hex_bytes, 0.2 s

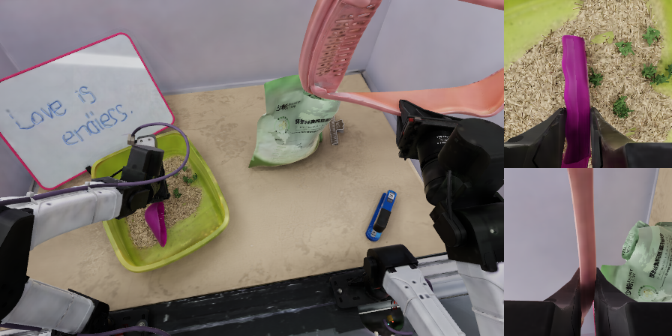R 278 384 395, 24 13 96, 4 99 -15, 8. L -255 699 411, -16 73 67, 97 1 23, 24. Camera 749, 0 82 57, 100 0 0

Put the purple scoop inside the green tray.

800800800800800800FFF8008047FE80E80B8096E2
